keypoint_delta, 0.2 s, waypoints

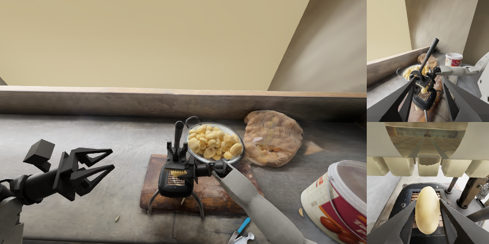R -13 601 328, -95 31 8, 8 0 100, 49. L -201 280 188, 87 0 50, 50 0 -87, 57. Base. Camera 810, 0 62 79, 100 -1 0

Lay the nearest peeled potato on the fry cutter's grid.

R496504500502500515499500484 L500500500497500504502500496 B500500500
